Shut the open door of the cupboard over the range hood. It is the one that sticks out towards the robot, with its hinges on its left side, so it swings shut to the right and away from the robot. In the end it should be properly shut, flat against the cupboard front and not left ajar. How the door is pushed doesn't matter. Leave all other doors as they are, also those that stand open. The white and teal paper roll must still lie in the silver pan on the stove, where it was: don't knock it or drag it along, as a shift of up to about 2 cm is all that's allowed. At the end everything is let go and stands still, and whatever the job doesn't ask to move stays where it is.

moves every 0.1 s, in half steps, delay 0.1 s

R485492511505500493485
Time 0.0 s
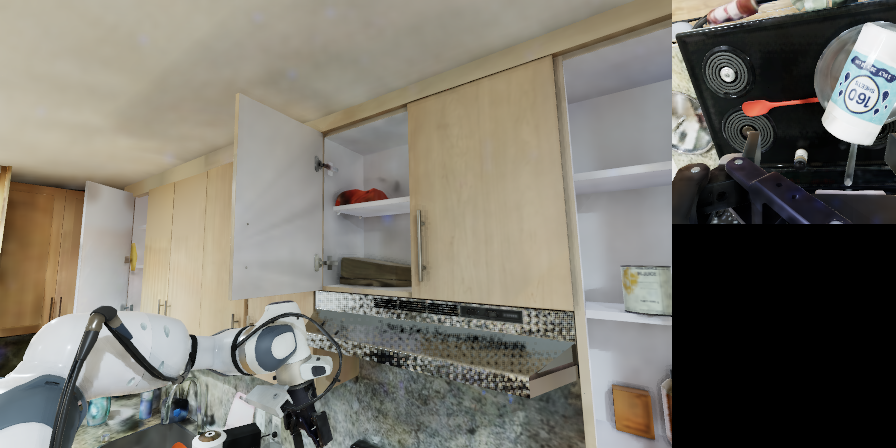C493 R487612438521598499436514576088e408547337

R471486523509500487485
R453478531512502480473
R451476533515502476482
R468482526511502484486
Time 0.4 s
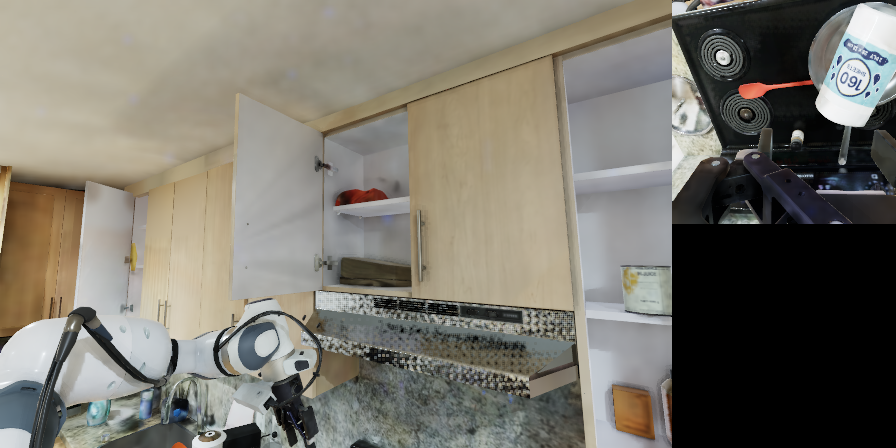C493 R480608444530595506438515577070e404549334

R469482524511502484478
R466474536512502480486
R456474536513502478487
R457474530512502480482
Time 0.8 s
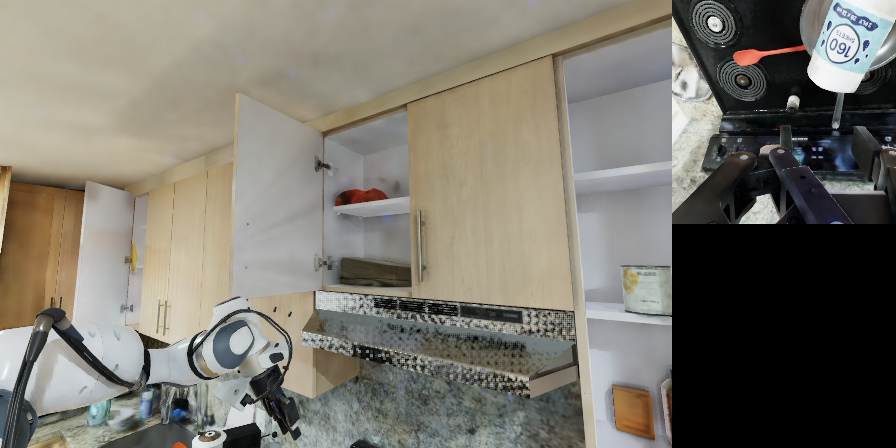C493 R473603451543589514441516579046e398551331

R466468536516502479485
R466470536515502478488
R457466540515502475483
R453456550518502471486
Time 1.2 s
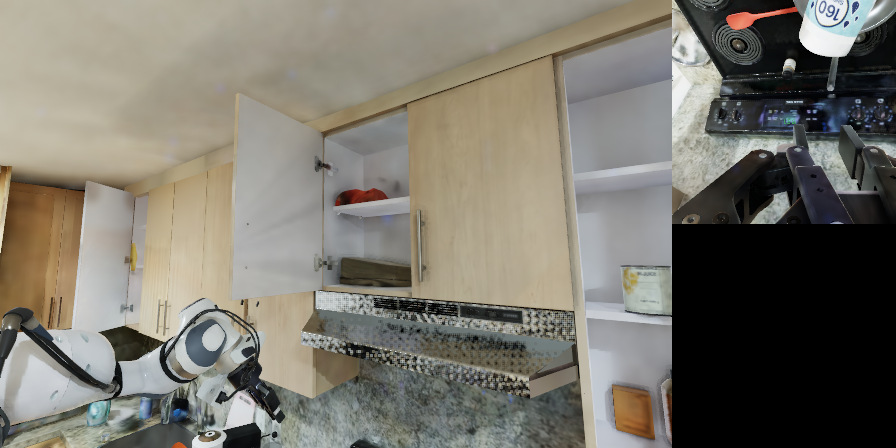C493 R464597458556580523444517581029e393554329

R448448557520502469470
R451446553520504469476
R458442555520504469485
R454442556520504469495
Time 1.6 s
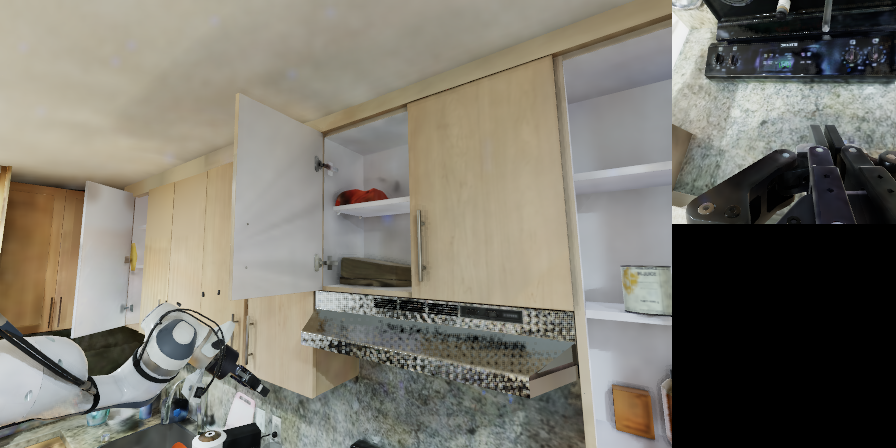C493 R453586470572562532448516584003e385557332

R458438557520504469500
R460434555521502467500
R463432554521502467500
R463430552522502470500
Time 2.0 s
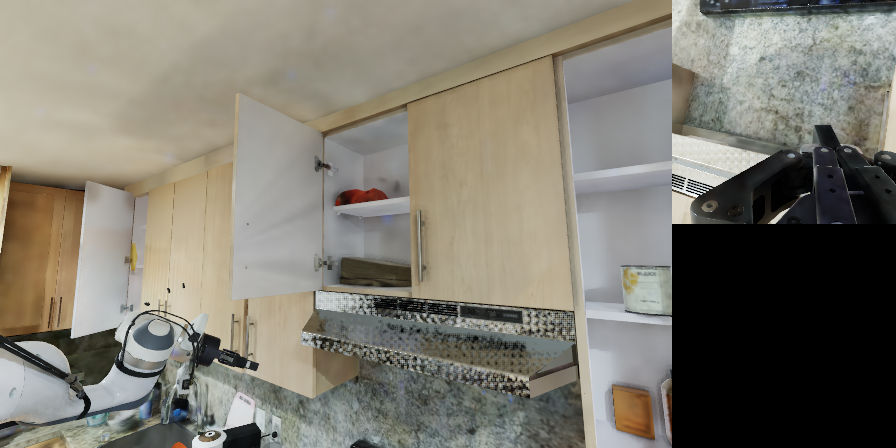C493 R444573481584538539453515587000e376561339

R465426550522504470500
R468422549520504469500
R473420546521502467500
R475418544520502469500
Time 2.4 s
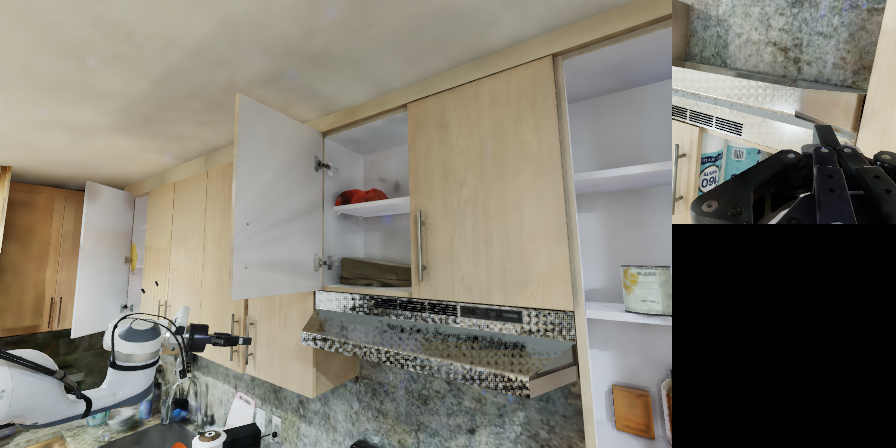C493 R437557491590513541458511590000e367568348

R480416537520502469500
R483410535522502470500
R489406526523502468500
R494408521521502467500
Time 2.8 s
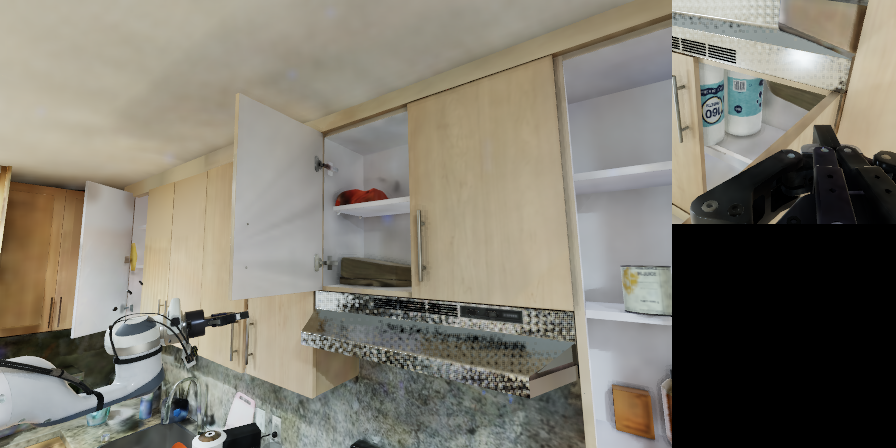C493 R433539499591486540461506592000e360576359

R500414512518502471500
R503418505517500475500
R507436497514500480500
R505450497511500484500
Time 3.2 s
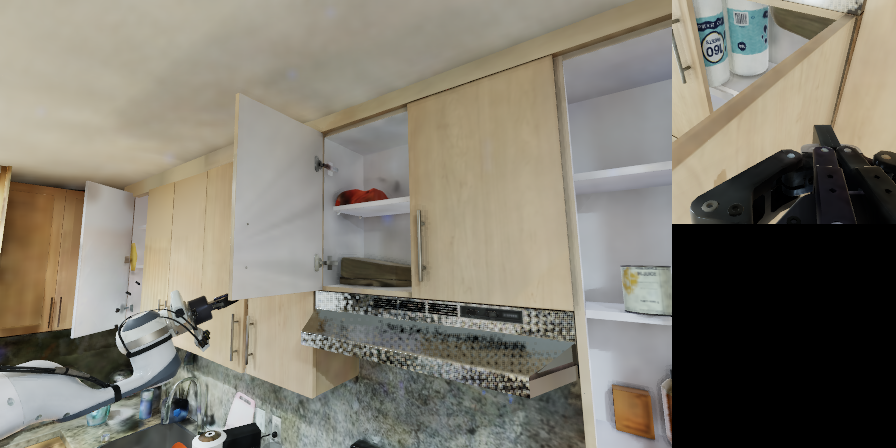C493 R433522501586463535463501593000e356583368

R502478498506500491500
R498490500
hold
R496498497
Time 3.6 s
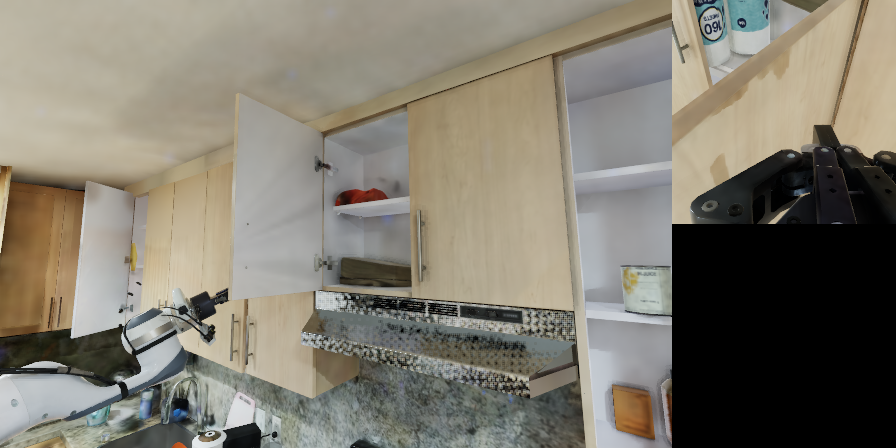C493 R434518500584458534463500593000e356585371

hold
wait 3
R513500484
R526498471500500502500
R541498459497500505500
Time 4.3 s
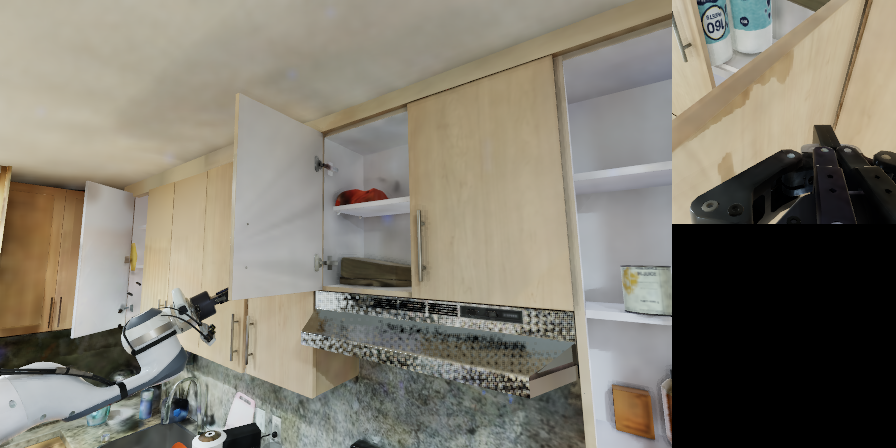C493 R435517498584457533463500593000e355585370

R544496456497498505500
R553498458497498505500
R560496457
R545498470497500504500
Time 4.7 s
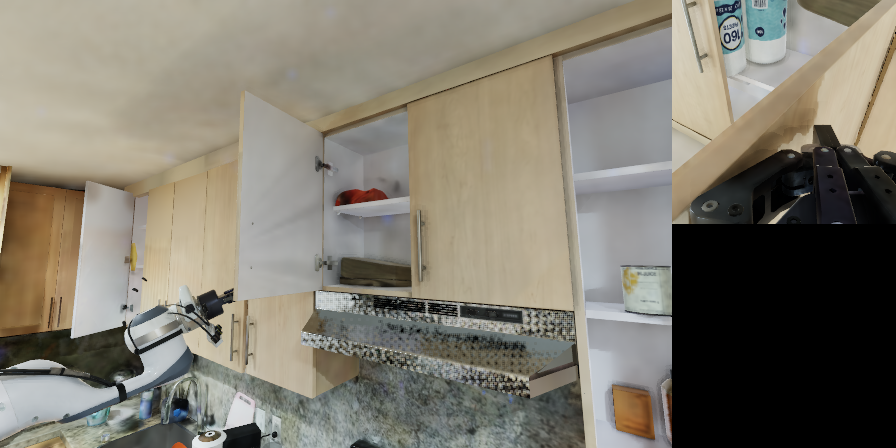C493 R445517489586461534463500593000e355583364

R544498476
R552498474497500505500
R563496472
R569496473499500506500
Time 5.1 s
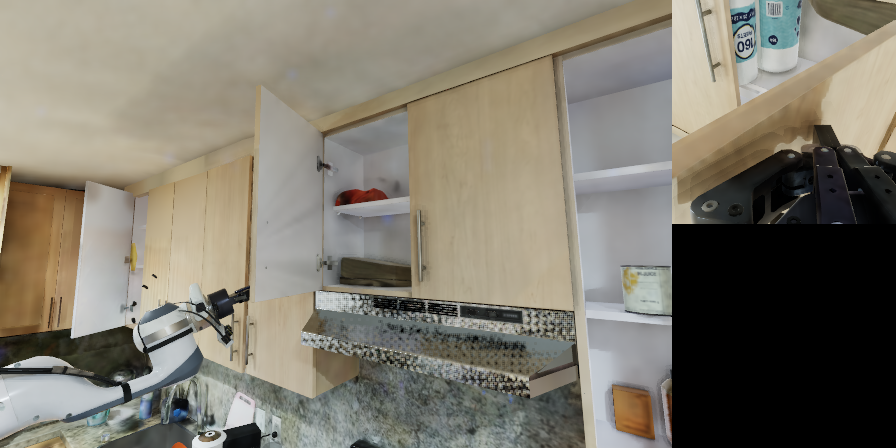C493 R456516483587463534463500593000e356582363

R565496480499500504500
R562498484497500504500
R568496487497498504500
R569496489497498505500
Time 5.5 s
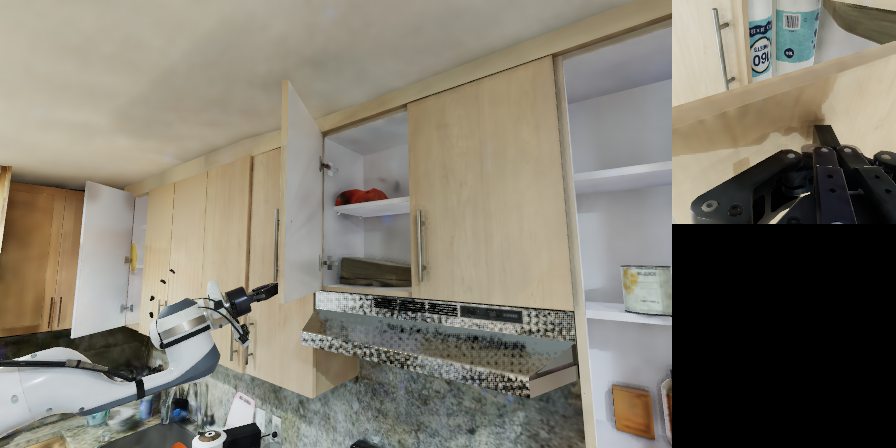C493 R469516478588467534464500593000e359578365

R569496493
R567494499499500504500
R569494504499500504500
R568494505
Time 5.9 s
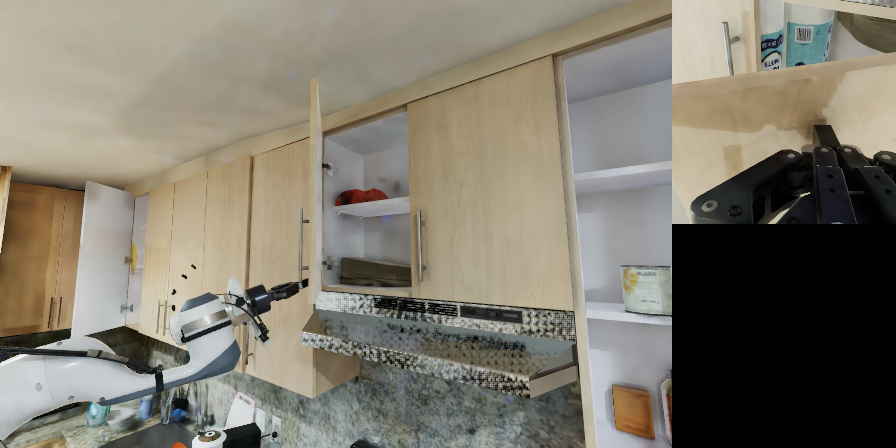C493 R483515476589470535464500593000e363574370

R569494510497498504500
R568494516497498504500
R568494518499498506500
R567494522499500504500
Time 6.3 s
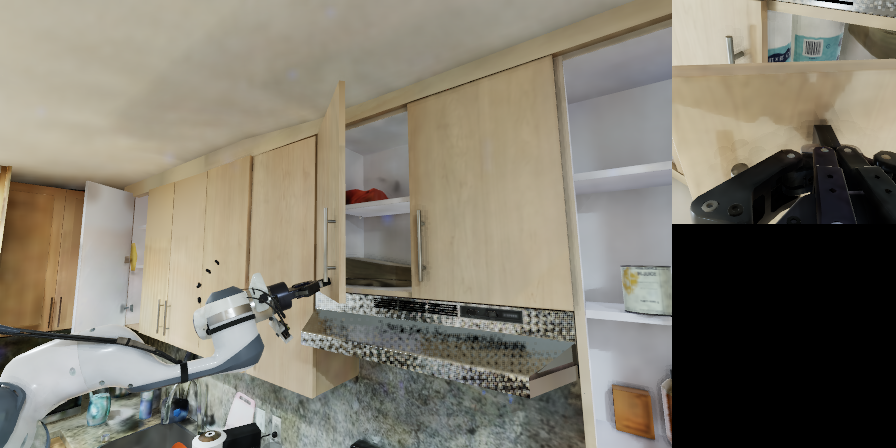C493 R498515477590473535463500593000e371569377

R566494525497500504500
R564494529
R565494533499498504500
R564494535499498504500
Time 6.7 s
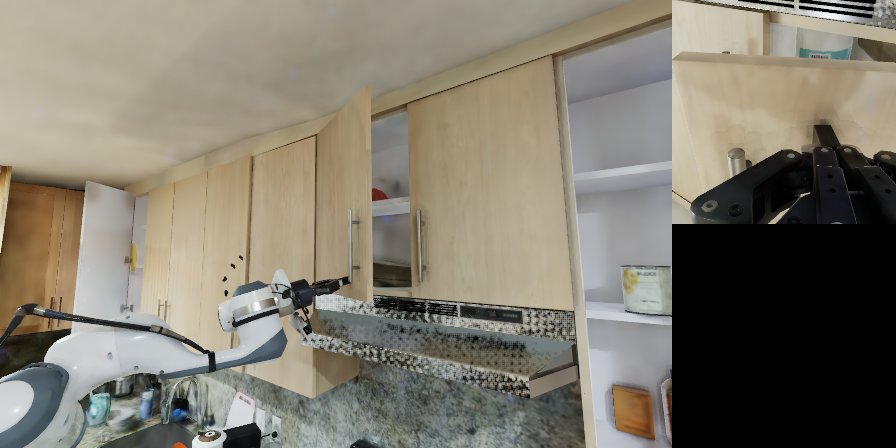C493 R511514481591476535464500593000e381564384

R562494537497500505500
R558492538
R547492538499500504500
R540494535
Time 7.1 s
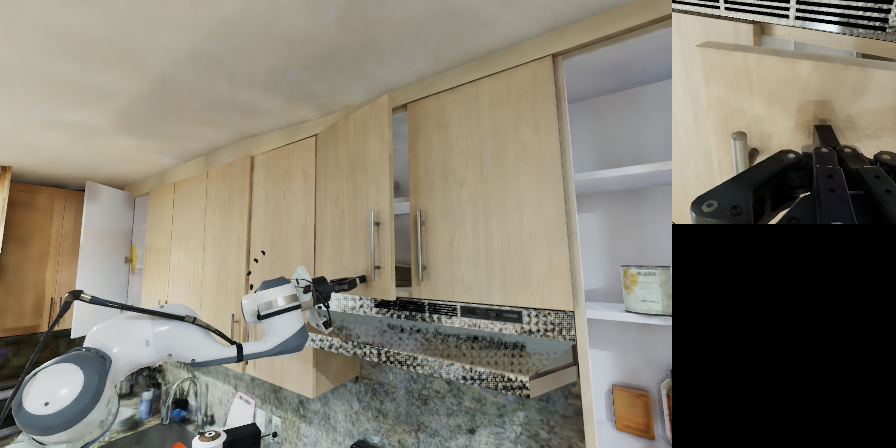C493 R523514488591479536464500593000e393560388

R533494527499500504500
R523494519
R517496516
R515496515
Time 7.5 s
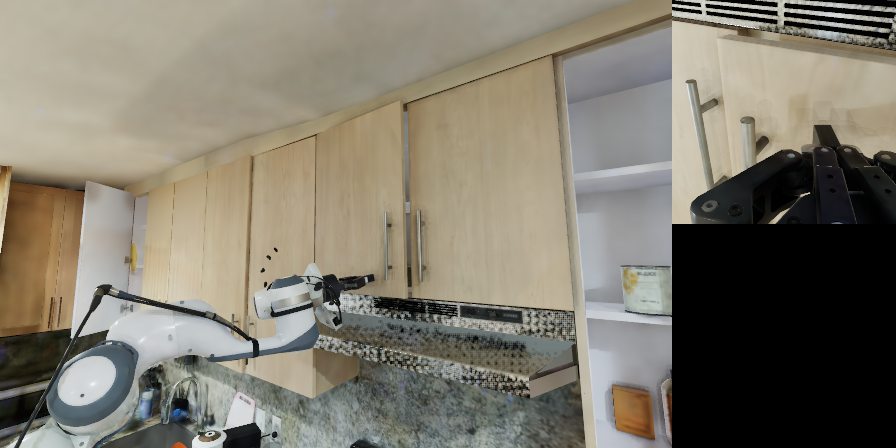C493 R529513492592481536464500593000e401558390

R515496517
R514494513
R512496511
R512496511500500502500
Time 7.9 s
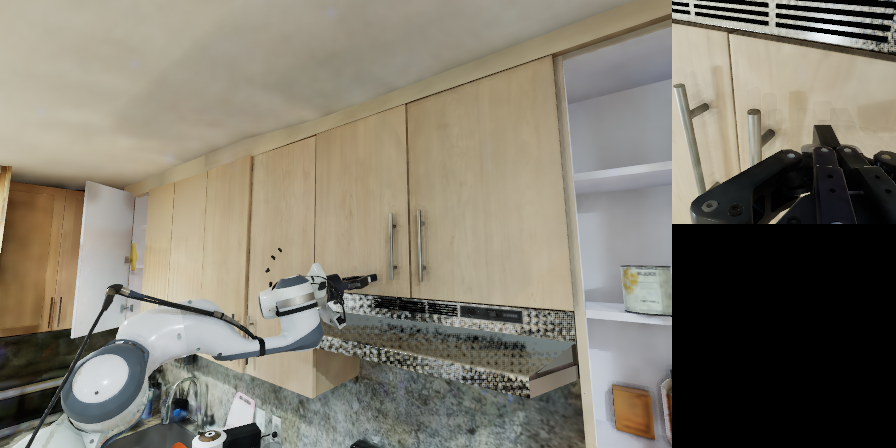C493 R532513495591481536464500593000e404558392

R512496513
R511496508
R505496505
R502496502
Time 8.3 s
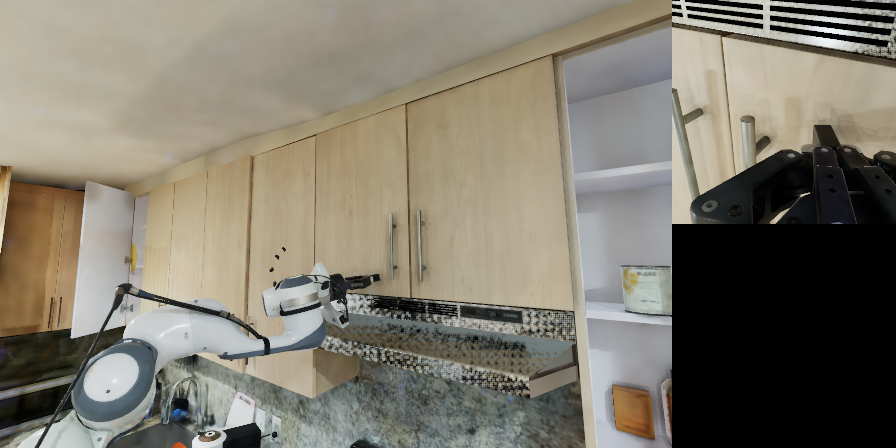C493 R534513497592482536464500593000e407558393

R500496502
hold
hold
hold
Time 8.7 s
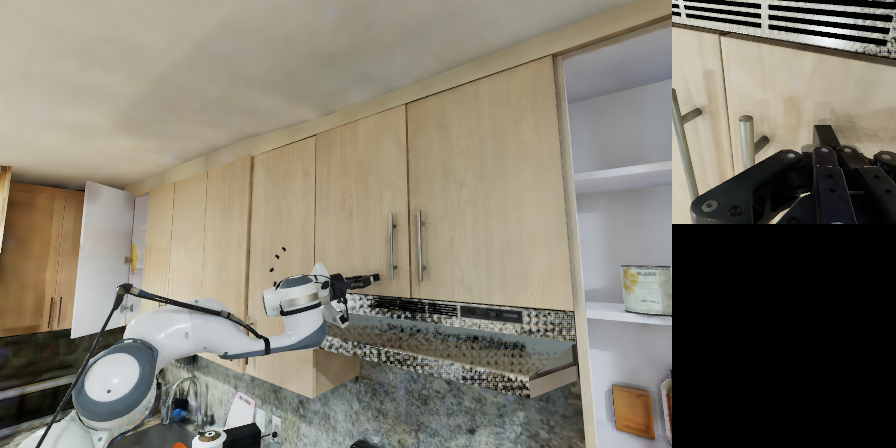C493 R534513497592482536464500593000e407558393

hold
hold
hold
R488488489500500502515
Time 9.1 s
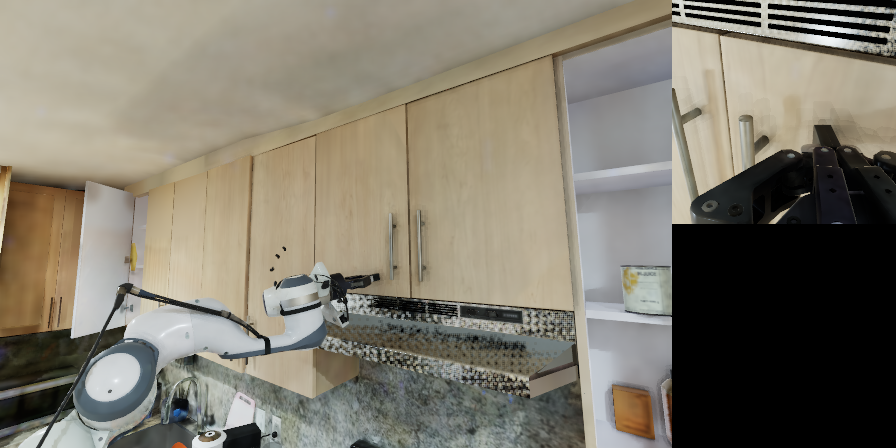C493 R534513497592482536464500593000e407557392

R476476479500500502515
R454462462500500500540
R446460455500500500539
R441454449500500500540
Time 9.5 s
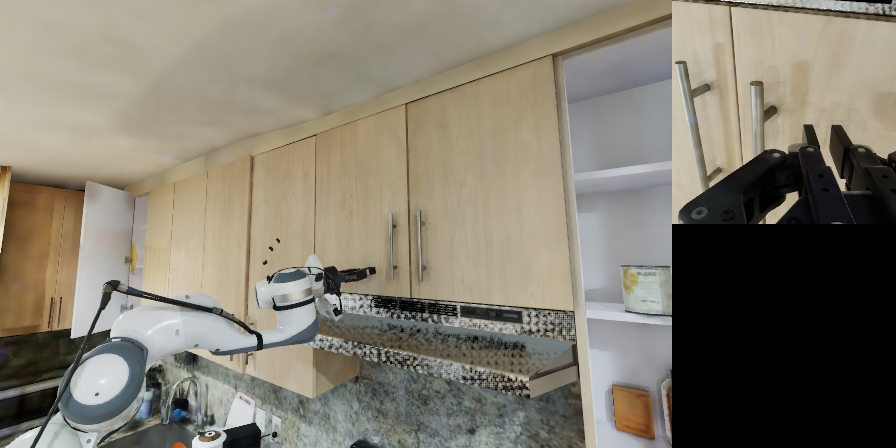C493 R528506493592482536463500593019e404555386

R441452447500502502540
R450460453500500502540
R457466461500500502540
R473478472500500500540
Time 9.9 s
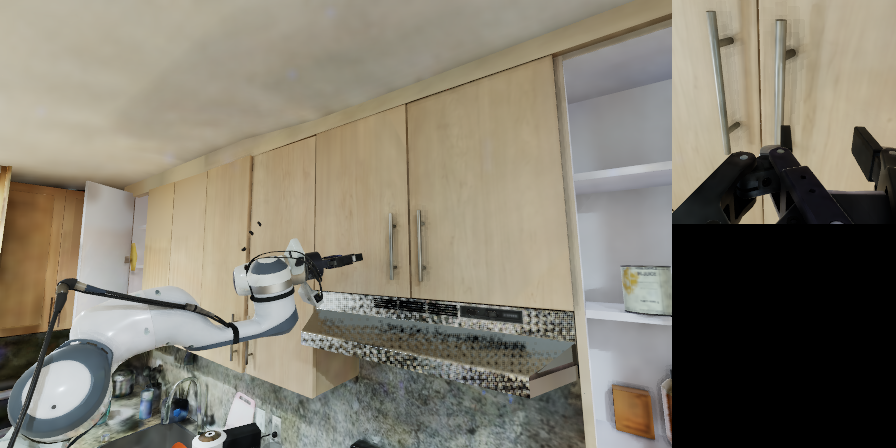C493 R517497483592483536463500593052e397553377

R480484480500502500532
R489496492500500500523
R495498495500500500514
R499500496500500498505
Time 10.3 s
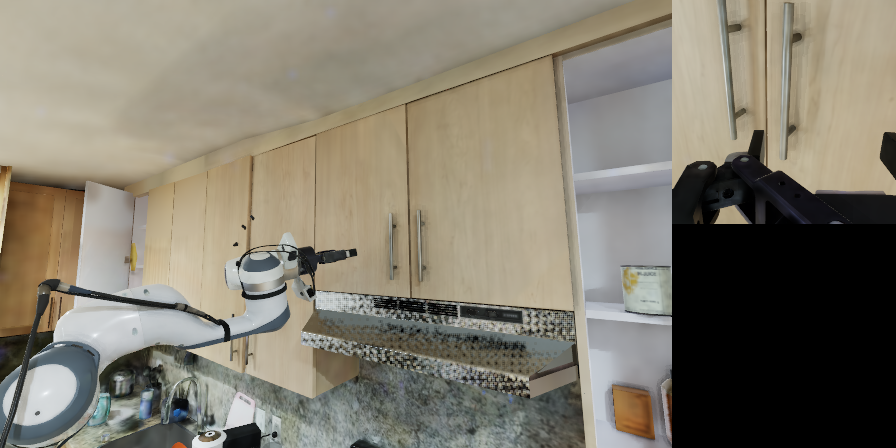C493 R513494481592483536464500593086e395553373

R499498496
R499498496
R499498496
hold
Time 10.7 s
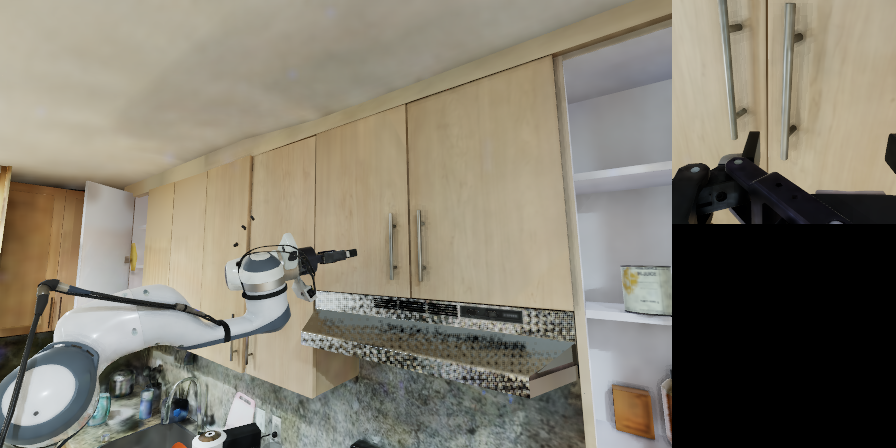C493 R514494480592483536464500593088e395553373

hold
hold
hold
hold
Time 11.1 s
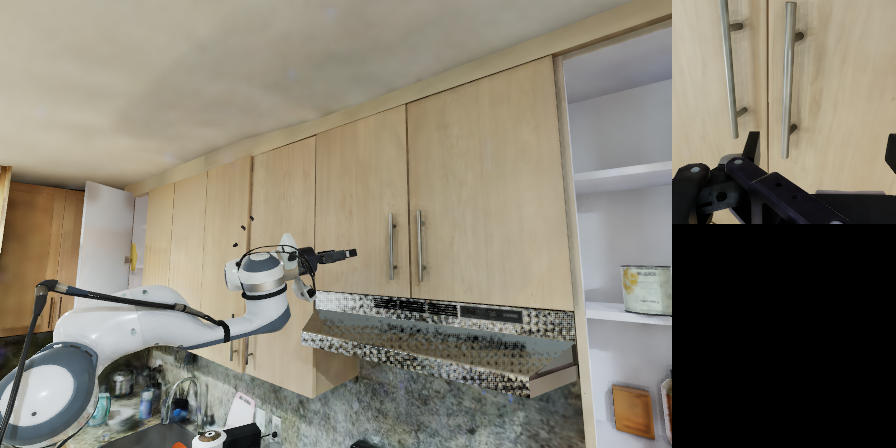C493 R513494480592482536464500593088e395553373

hold
hold
hold
hold
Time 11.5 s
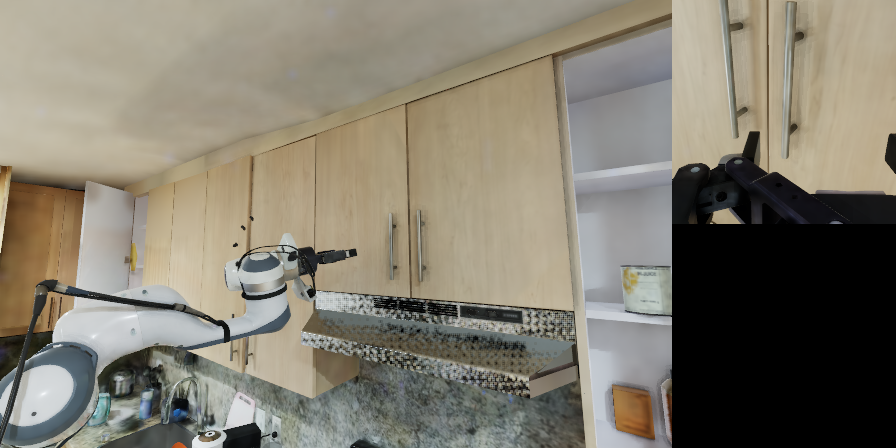C493 R513494480592482536464500593088e395553373

hold
hold
hold
hold
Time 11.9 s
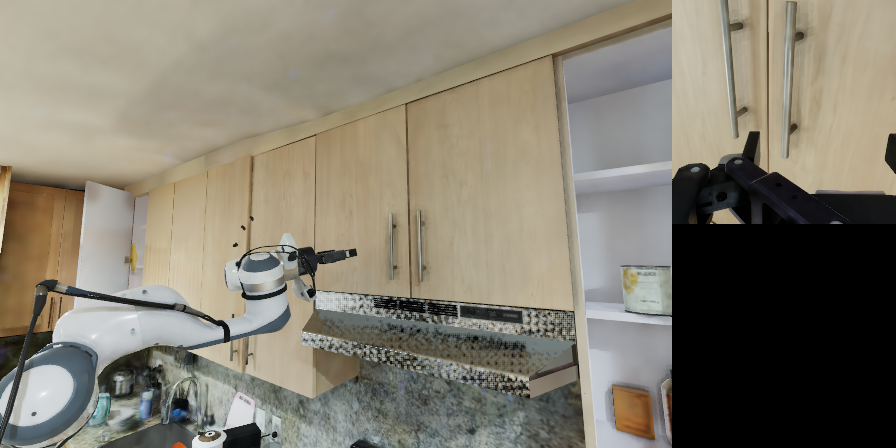C493 R513494480592482536464500593088e395553373

hold
hold
hold
hold
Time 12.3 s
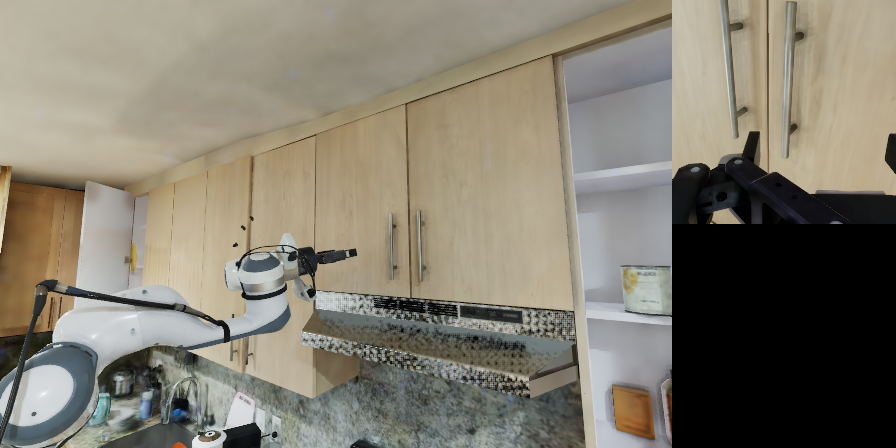C493 R513494480592482536464500593088e395553373

done
